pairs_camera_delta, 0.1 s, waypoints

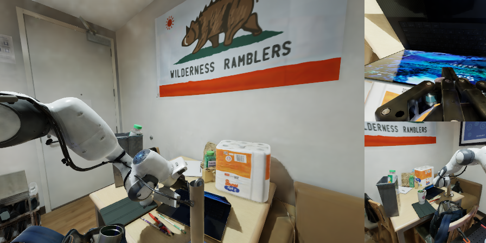R 50 339 676, 58 62 52, -74 13 66, 3. Camera 560, -2 -99 -11

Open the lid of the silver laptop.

position x=+28 y=-51 z=+56 rotation rx=+5.8 ry=+1.1 rz=-3.9 grip=-1
